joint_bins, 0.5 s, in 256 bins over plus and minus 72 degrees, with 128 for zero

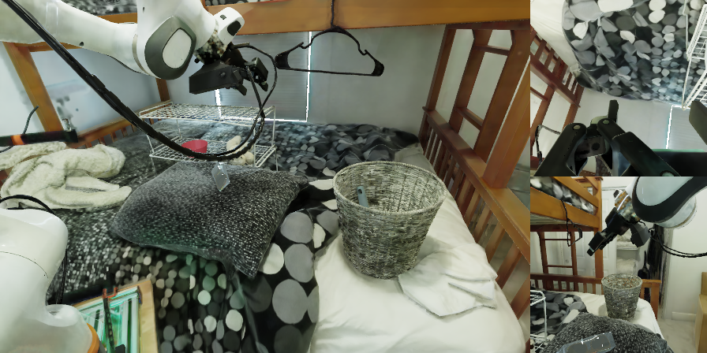R joints -7 -25 40 -131 21 160 -22, 515 352 480, 66 33 -68, -59 78 -20, 70. Camera 247 -357 623, 32 81 -49, 92 -40 -5

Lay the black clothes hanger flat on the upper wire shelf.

119 122 137 133 110 139 165 203
